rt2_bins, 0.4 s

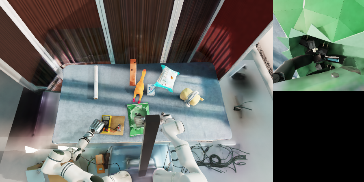R 433 -33 19, 37 -29 -88, -9 94 -34, 20, tips 5 97 111, -8 118 141, -16 79 91, -33 80 78, -49 78 65. L 376 281 40, -3 -27 -96, 92 -39 9, 0, tips -14 100 106, 5 105 142, 11 79 90, 26 80 78, 42 87 67. Camera 51 23 1303, 45 -2 -89, -5 -100 -1

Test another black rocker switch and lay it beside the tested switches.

0 128 127 136 128 128 129 255 128 128 128 128 128 128 128 128 128 128 128 128 128 128 128 128 128 128 128 128 128 255 128 128 128 128 128 128 128 128 128 128 128 128 128 128 128
